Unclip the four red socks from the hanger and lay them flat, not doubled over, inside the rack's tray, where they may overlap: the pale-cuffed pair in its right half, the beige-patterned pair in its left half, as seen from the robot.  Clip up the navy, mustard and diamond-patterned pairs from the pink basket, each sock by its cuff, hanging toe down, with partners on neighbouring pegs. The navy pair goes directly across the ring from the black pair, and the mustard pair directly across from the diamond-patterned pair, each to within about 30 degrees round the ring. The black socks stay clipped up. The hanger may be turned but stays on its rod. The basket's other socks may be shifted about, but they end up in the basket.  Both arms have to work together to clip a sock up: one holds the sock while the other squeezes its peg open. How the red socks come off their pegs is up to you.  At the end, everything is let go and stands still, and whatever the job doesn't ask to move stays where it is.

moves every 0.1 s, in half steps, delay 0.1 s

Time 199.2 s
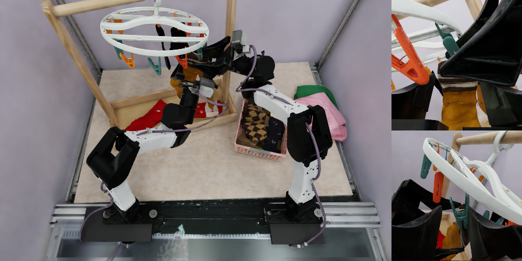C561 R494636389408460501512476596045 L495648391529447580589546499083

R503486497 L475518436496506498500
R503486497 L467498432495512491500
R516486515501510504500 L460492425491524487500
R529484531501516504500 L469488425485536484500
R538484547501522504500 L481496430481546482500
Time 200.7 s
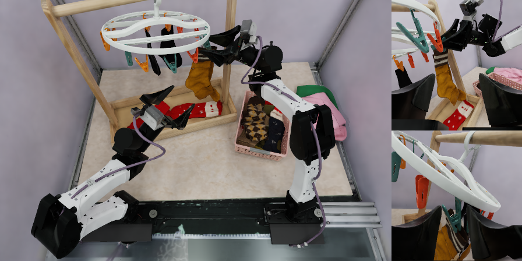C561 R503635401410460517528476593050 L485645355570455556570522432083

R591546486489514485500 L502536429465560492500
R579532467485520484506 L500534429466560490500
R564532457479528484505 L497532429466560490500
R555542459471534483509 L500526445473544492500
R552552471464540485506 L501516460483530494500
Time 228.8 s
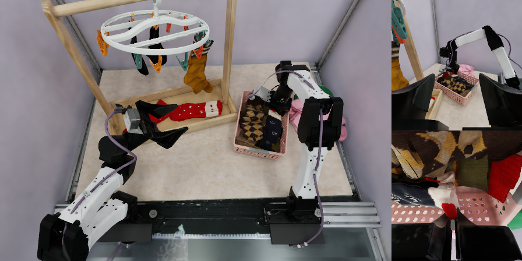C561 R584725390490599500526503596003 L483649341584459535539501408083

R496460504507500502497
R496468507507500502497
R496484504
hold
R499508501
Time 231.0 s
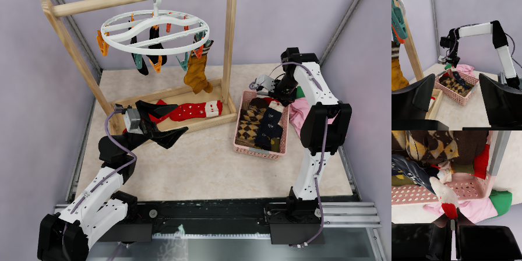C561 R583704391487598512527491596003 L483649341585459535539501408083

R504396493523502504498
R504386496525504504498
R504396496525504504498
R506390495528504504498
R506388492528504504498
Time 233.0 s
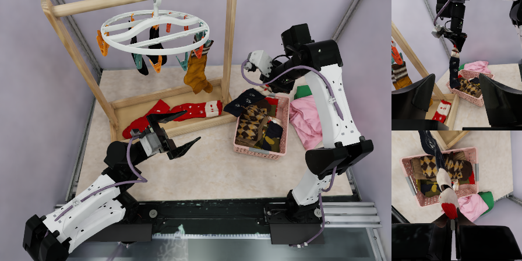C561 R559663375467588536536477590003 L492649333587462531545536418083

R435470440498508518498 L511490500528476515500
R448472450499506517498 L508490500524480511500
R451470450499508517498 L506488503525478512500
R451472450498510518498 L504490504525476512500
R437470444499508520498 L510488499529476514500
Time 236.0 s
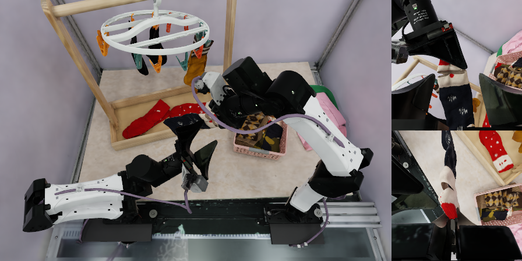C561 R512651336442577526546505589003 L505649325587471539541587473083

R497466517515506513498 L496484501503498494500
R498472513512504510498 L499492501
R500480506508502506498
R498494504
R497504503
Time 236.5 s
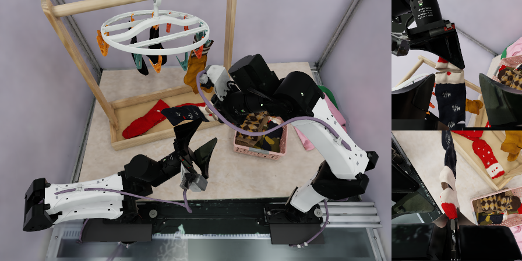C561 R512646338437570533548501588003 L505646326586467539545586475083

R497510500
R497510500
R497510500
R497510500
R497510500
R499508499
R500504497
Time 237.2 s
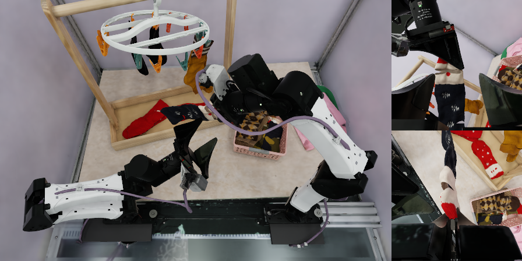C561 R511647339438571533548501588003 L505646326586467539545586475083

R503502497
R503502497
R503502497 L509482522503502503500
R503502497 L516464543507502507500
L520466545505504509500
L517486536503504509500
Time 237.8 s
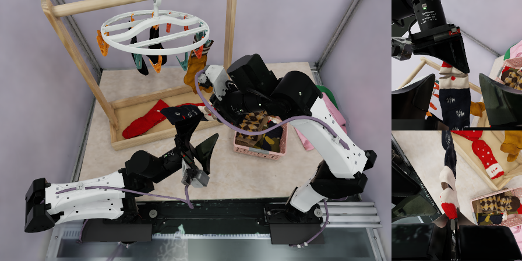C561 R511647338438571533548501588003 L506641329585466540545586477083

L521510513500510508500
L522520509497510508500
L518516516496506507500
L512506516496504504500
L508504512497504503500
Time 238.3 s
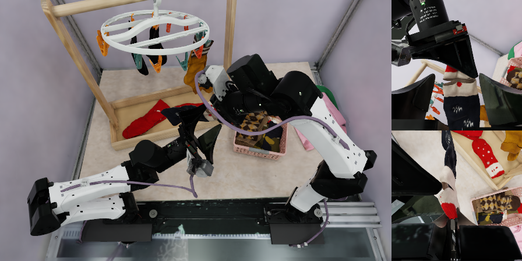C561 R512647338439572533548501588003 L509640334586468539542588479083

L505506506496504501500
L501508504
L501506504
L501506504
L501506504
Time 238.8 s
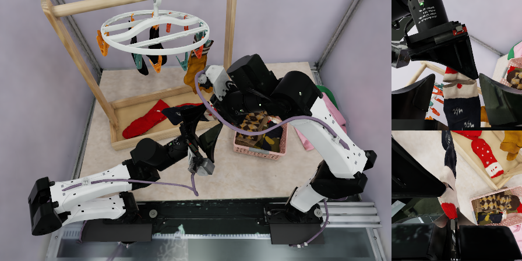C561 R512647339439572533549501587003 L509640334587468538542588478083

L501506504
L500506503
hold
hold
hold
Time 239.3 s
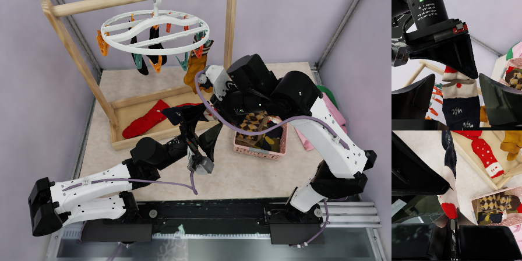C561 R512647338439572533548501587003 L509640335587468538542588476083

hold
L501508499
L506512497
L504510499
L504510499
L503508497
L502506496
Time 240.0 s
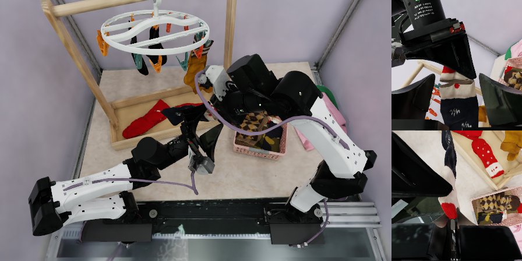C561 R512647338439572533548501588003 L510641335587469537541588476083

L500506497
L500506497
L499506499
L499504499
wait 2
L501500507
L505500511
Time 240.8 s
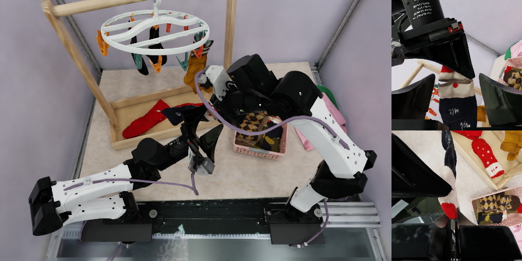C561 R512647338439572533548501588003 L510642335587469538542588476083

L508502517
L509500516
L508494517
L506492521
L507492516
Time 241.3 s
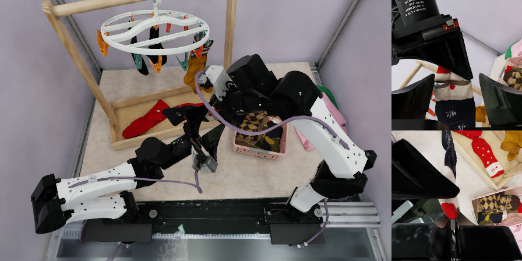C561 R512647338439572533548501587003 L511643336587469539542588476083

L504490510
L504488504
L503488503
L503488503
L503488503
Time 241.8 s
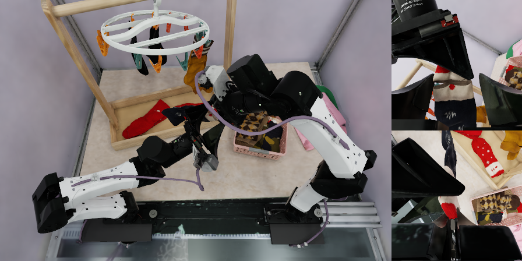C561 R512647338439572533548501587003 L512643338587469539542588477083

L503488503
L501490501
hold
L501504499
L500506500
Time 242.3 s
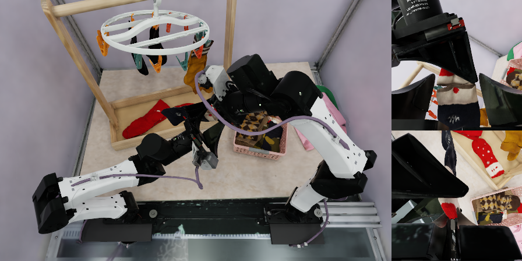C561 R512647338439572533548501588003 L512642338587469537542588476083

hold
hold
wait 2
L499500501500500500492
L497500500500500500492
L497500500500500500484
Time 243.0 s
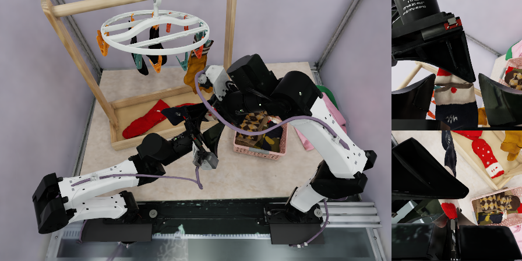C561 R512647338439572533548501588003 L512642338587469537541588476078

L500500500500500500484
L500502500500500500484
L500502500500500500484
L500502500500500500492
L500502500500500500492
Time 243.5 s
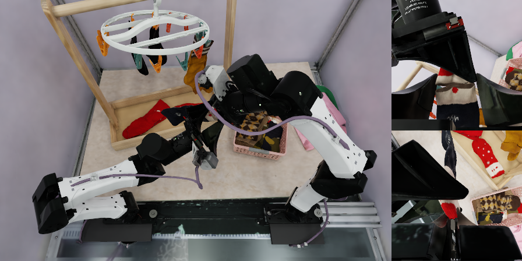C561 R512647338439572533548501588003 L512642338587469537542588476072

L500502500500500500492
hold
R500500500500500500509
hold
hold
hold
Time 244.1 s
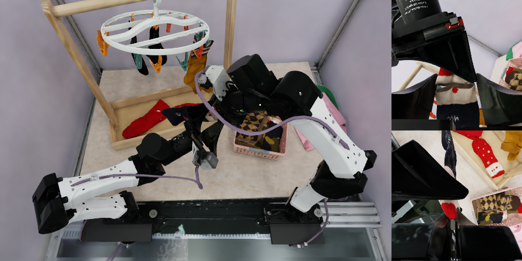C561 R512647338439572533548501588004 L512642338587469537542588476072

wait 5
R500500500500500500514
hold
hold
R501502499500500500491
R501502499499500499493
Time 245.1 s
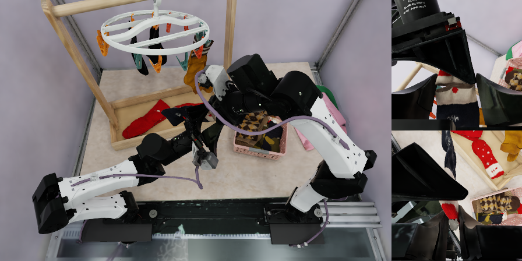C561 R511647338438571533548501588016 L512642338587469537541588476072

R501502499499500499493
R501502499
hold
R501502499
R501502499
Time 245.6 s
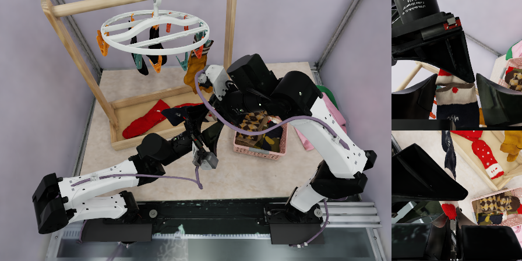C561 R511647339438571533548501588005 L512642338587469537541588476072

hold
R503502500499500499505
R503504500499500499505
R501504499
R500504500
R500504500
hold
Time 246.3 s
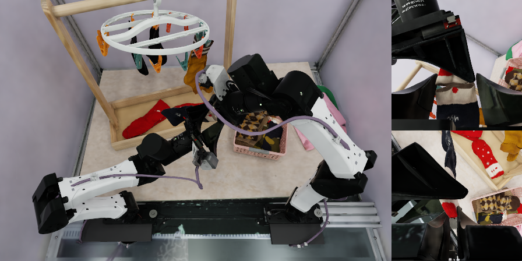C561 R512646338438571533548501588009 L512642338587469537541588476072

hold
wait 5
R499500499500500500522
R499500499500500500522
R500500500500500500516
hold
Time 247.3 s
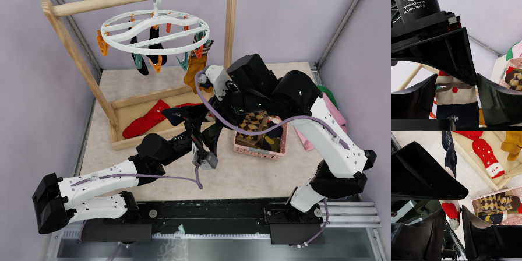C561 R512647338438572532548502588030 L512642338587469537542588476072

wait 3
R513486493503500503500
R526470487504500504500
R537456479507500507500 L477506513489502488490
R548442472508500509500 L455512525480504475490
R542452477508500509500 L435516536471504464490
R533466483505500506500 L427506533469508455490
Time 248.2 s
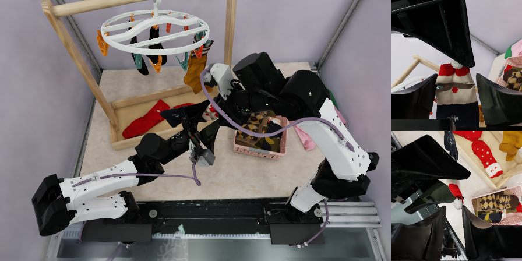C561 R514642336437570534548501588030 L508646342586468541545585472072

R511480503514506512500 L426490526469512449490
R491482520522510521500 L426486523469514447490
R476478536532516531507 L428486523468514445490
R466460548538520541507 L431490520468516445490
R454446557542524548509 L433494522466516447490
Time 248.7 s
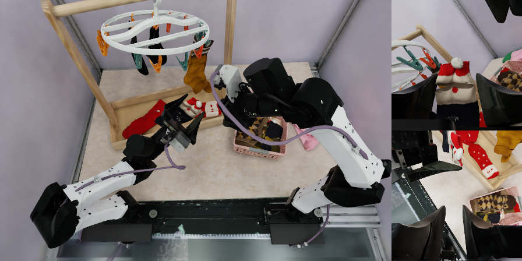C561 R516643337434564540550498586034 L494649351575457550565563457072

R448442562544526550505 L433498525466516447490
R447444563545526551507 L434504526466516449490
R450442563545526551500 L437510529465516451490
R454438562545528554506 L438512530465516451490
R458428561545528557500 L438512530463516449490
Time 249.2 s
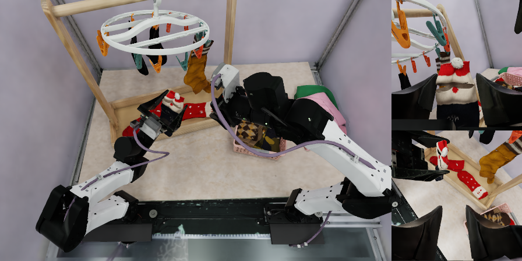C561 R507642346429538559561491579045 L477651360560447559579528445072

R460426560545528557500 L463506519473514462490
R464424558545528557500 L486502505482512475490
R467424556546528555500 L503498494493512487490
R471426551545526554500 L506500495497508494490
R473428550545526554500 L506502497497504497490
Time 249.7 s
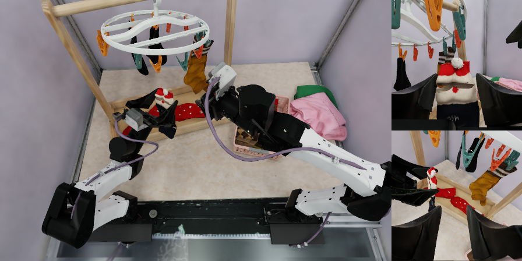C561 R500638355431510572571491570047 L472651362554443562579509440072

R472434549544526552500 L506506500
R473442544541524549500 L504506502
R480446538538522544500 L504506502
R491446528533520541500 L503506503
R502452514526516533500 L503506503
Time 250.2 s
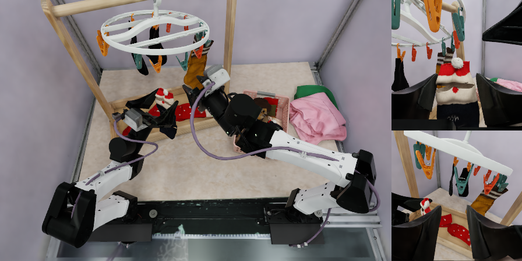C561 R491634364441479578580494559047 L472651361554443562579508439072

R505458509522514529500 L501506504
R505468506519512523500 L500506503
R501478507516510520500 L500504503
R497490508514510517500 L500504503
R497492508514510517500
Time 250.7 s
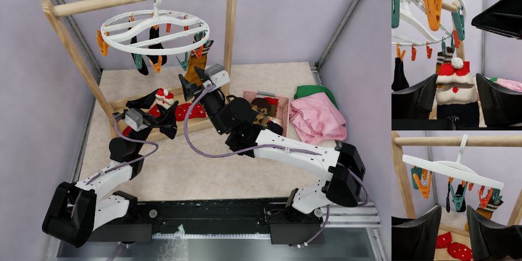C561 R490628367450463578584499554047 L472651362554443562579508439072

R498492507512508516500
R501492501509506513500
R506492497505504509500
R509492495504504507500
R507494496504504504500
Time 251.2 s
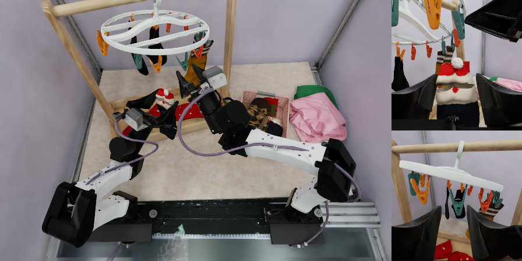C561 R489627369455456578586501551047 L472652362554444563579508439072

R506498495
R504500496
R502504496
R500508497
R499510499
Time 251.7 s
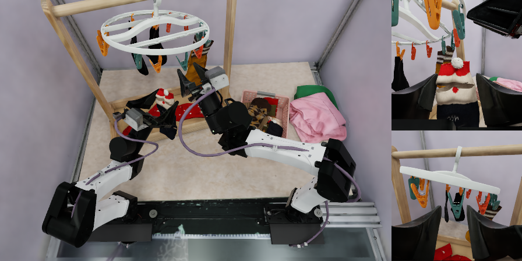C561 R490626369457453577587502549047 L472652362554444563579508439072

R497508500
R499504501
hold
hold
R494502517497504500509
R489502529497510503509
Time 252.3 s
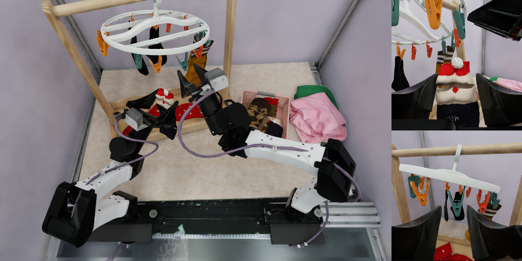C561 R490627369457454578587502549048 L472652362554444563579508439072

R488498534496510504507
R493482534500508506500
R503462530503506509500
R508454526504504510500
R509460522503504509500
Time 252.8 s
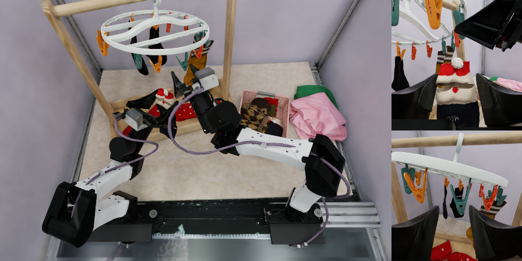C561 R486631373459456580589501546055 L472652362554444563579508439072

R505470520
R501474521
R499472523
R499474525
R499476520
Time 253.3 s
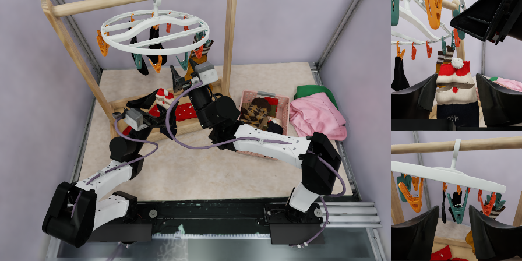C561 R485628376461455580589503545055 L472652362554444563579508439072

R501478516
R501478510
R503478509
R503476506
R503476506
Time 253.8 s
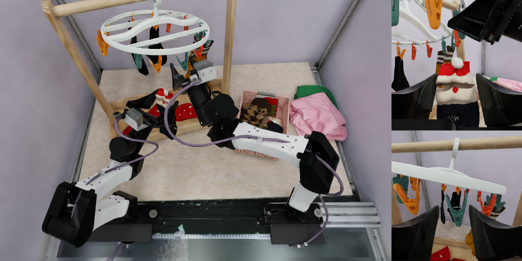C561 R485628377462456581590502544055 L472652362554444563579508439072

R503480506
R500488503
hold
R496500498
hold
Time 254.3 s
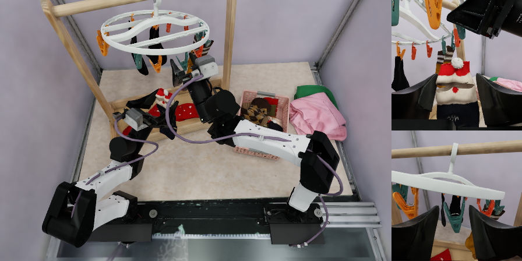C561 R485626378462455581589504545055 L472652362554444563579508439072

hold
hold
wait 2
R506500503497502508490
R511500506492504518490
R515500508489506527478
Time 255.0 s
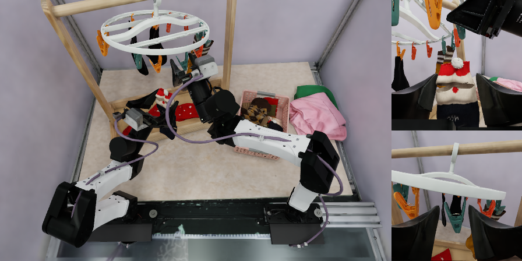C561 R485626378462455581589505545047 L472652362554444563579508439072

R520500509486508532485
R518498508489508527460
R518494505494508520467
R514492500497506514476
R507494499500504508482
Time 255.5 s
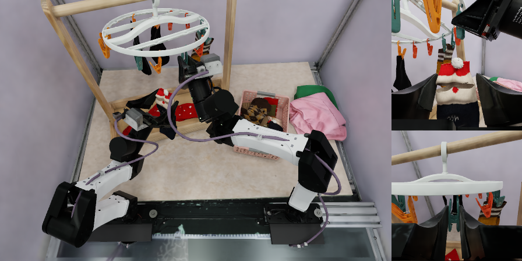C561 R487626380469456584589517542019 L472652362554444563579508439072

R507494499500504508482
R507494499501504507482
R506494497500504506490
R506496497
R522496509500488503490
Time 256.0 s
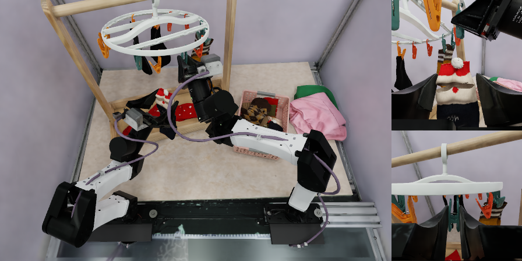C561 R486626380470455584589519542019 L472652362554444563579508439072

R537500522500476503490
R550502533500462500490
R557504537499454496490
R548506534497452494490 L522496521504500504490
R536516532495452494490 L544494541505500509490
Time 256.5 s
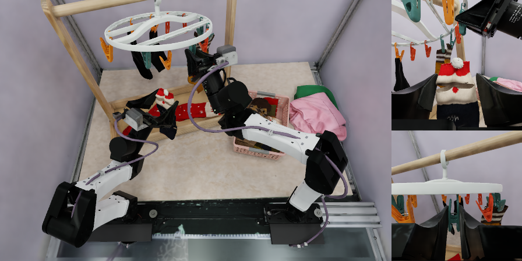C561 R494623385460451578581521555018 L472652362554444563579508439072

R519534526490458490490 L552490547508500512490
R508552523488464487490 L555482550514496512490
R502558517488470487490 L549470547519494512490
R501554513489476488490 L545470545518494511490
R496552507489482488490 L549474550517494512490
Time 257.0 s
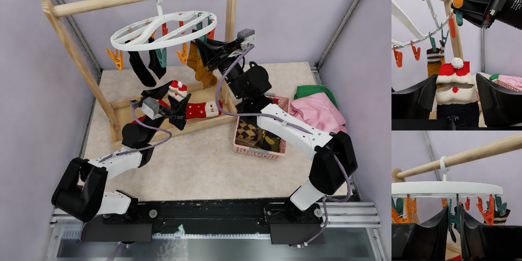C561 R500621391446450568568522570018 L485653373560448561577515437071

R494546503490486490490 L547476547517494512490
R490544501490490490490 L548478545517494512490
R491544503492492488490 L533486532511496509490
R493542501492494488490 L523490528510496507490
R493542501492494488490 L519488523507496507490
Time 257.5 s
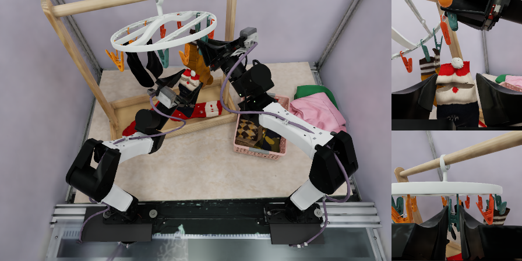C561 R500622391444451567566523572018 L492651381562447558576523439071

R493538501493494490490 L522486526507496507490
R496524498495496494490 L523490525505498509490
R500508497 L520496522504498507490
R501498499 L516500520501498507490
R503494497 L516502518501500507490
